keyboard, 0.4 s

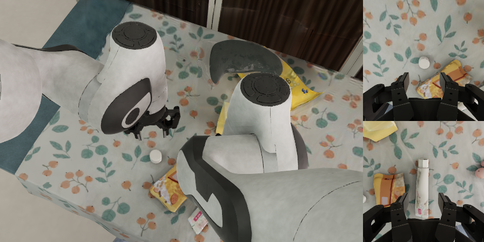R 117 724 272, 0 100 0, 74 0 -68, 49. L -70 722 369, 0 100 -1, 99 0 13, 51. Camera 865, 0 87 49, 100 0 0

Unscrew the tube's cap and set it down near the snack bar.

esc
